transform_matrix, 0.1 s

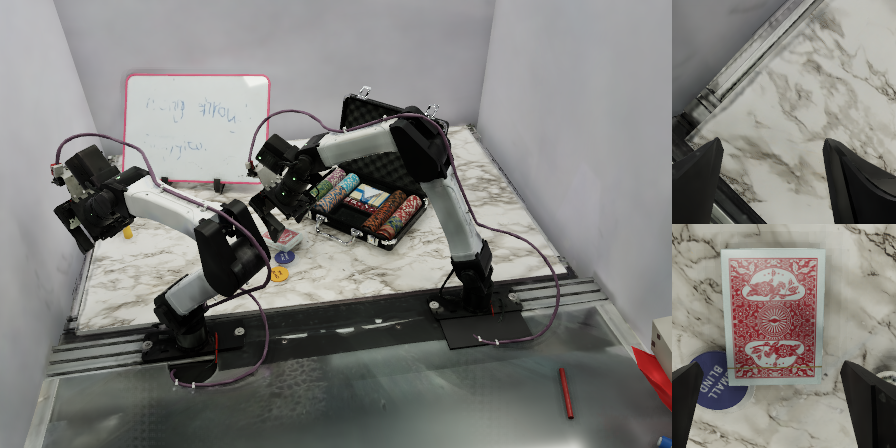R 274 84 63, 35 35 -87, 71 -70 1, 85. L 167 478 169, 52 54 -66, 72 -70 -1, 61. Camera -797 143 928, 77 -13 -63, -17 -99 0
right matrix: 0.609 0.710 0.354 0.274 0.619 -0.705 0.348 0.084 0.496 0.007 -0.868 0.063; gripper: 0.085
left matrix: 0.466 0.715 0.521 0.167 0.469 -0.699 0.540 0.478 0.750 -0.007 -0.661 0.169; gripper: 0.061

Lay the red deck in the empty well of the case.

right matrix: 0.594 0.710 0.378 0.287 0.599 -0.705 0.380 0.096 0.536 0.001 -0.844 0.055; gripper: 0.086
left matrix: 0.467 0.714 0.522 0.167 0.469 -0.700 0.538 0.478 0.750 -0.007 -0.662 0.169; gripper: 0.062
